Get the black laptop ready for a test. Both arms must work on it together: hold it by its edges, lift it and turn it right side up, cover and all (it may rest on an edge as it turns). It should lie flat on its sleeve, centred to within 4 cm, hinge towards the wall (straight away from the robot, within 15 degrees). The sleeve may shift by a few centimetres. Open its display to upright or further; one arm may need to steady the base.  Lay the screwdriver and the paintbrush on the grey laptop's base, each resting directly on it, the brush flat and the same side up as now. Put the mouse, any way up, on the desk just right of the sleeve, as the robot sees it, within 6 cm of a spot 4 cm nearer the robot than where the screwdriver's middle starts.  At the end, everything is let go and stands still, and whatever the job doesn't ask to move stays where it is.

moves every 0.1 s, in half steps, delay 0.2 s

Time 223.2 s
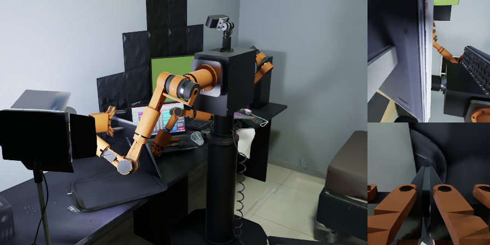C520 R451721678452576457556565551000e561672744 L429642641561518577511402515073e443660556

R494500492 L456552443487492509500
R497500492 L450560435488490507500
R495500494 L450574435484486509500
R492500493 L451584436481484511500
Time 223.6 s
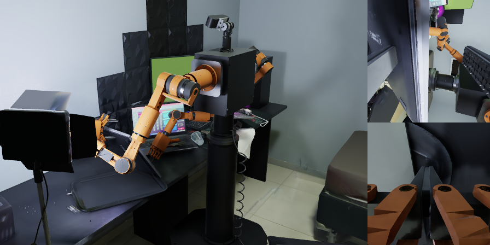C520 R449723676452576456556565551000e560672742 L420652630556530577517404524073e442656550

R494498492e488492507 L455594441481484509500
R494498492e487492509 L458600449483484507500
R494498495 L463604455483486507500
R495498494 L468606459483488507500
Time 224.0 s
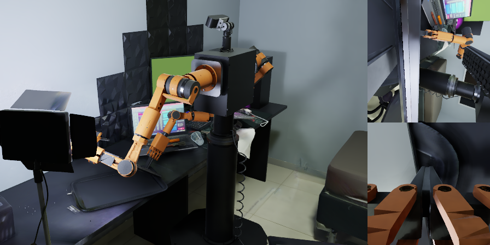C520 R448724674452576457556565551000e558671742 L411671616545544578521410538073e446655544

R495498494 L474604467486490505500
R496500495 L478600474488492504500
R496500495 L483590480490494503500
R496498495 L489582485490496503500e503510515
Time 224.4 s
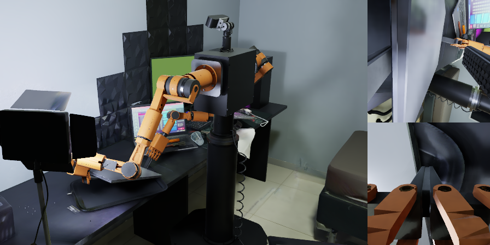C520 R447724673452576457556565551000e557671742 L404694608536555576523416550073e450657542

R496498495 L493566490491498501500e502510516
R498498497 L495554494
R498498497e493496508 L496542498497498500500
R498500497e493496508 L496534498496498501500
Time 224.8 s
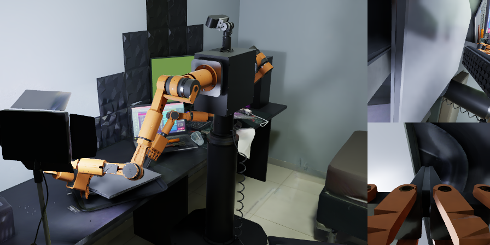C520 R447724673452576457556565551000e556670741 L401711605533561572524420556073e450658544

L492516489
L487504479
L482500471
L479500468
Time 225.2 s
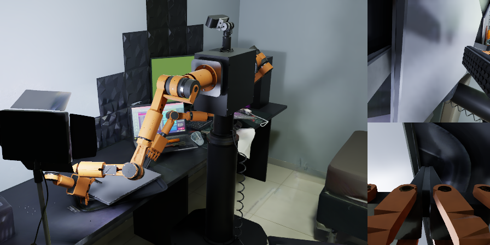C520 R446724673452576457556565552000e556670742 L400717603532562572524421557073e449658545

L479502464
L476502460
L485502476
L495500494
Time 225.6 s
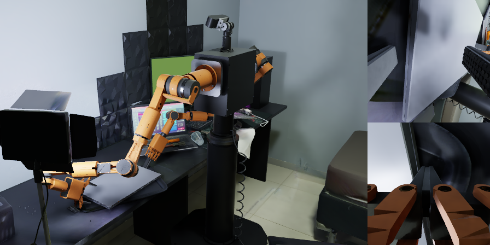C520 R446724672452576457556565551000e556670742 L395717596532562572524421557073e445654543

hold
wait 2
R517490503500500500515 L511488487500500500490
R531482505500500500515 L521476477
R541482488493502508538 L544488465489520505470
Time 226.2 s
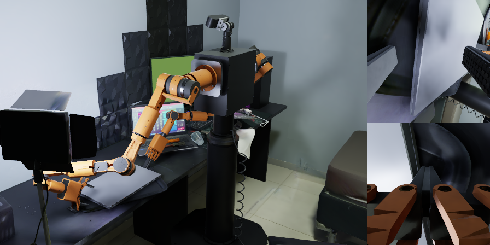C520 R447723672452576457556565551000e557670742 L394716594531562572524421557072e443652542

R548480467488502514528 L563502454481538511477
R545486457485500513517 L567512456481538511486
R539490452485500513500 L568518461483534510500
R530494456488502511500 L556520472486524508500
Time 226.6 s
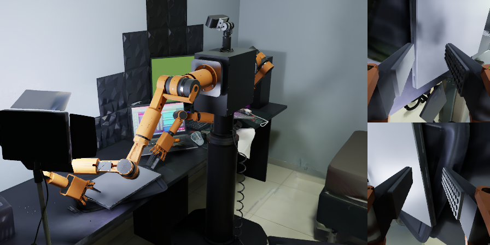C520 R455718668446570452552572546038e567675743 L404714586539569561539428557037e447652537

R520500463491502509500e543516471 L545520480489518505500
R506500474 L528510494497510502500
R495502484 L513502508
R492500489 L507500510
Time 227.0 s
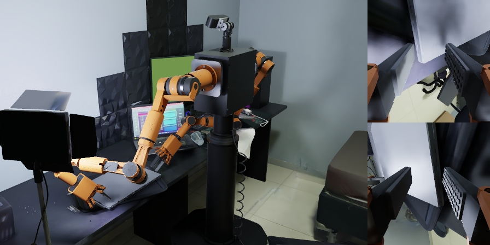C520 R461717659441561447547579540039e577679739 L415718581545577546553436556037e453653533

R494500492 L506502508
R496500495 L504502505
R496500495 L504500505
R498498497 L504500505
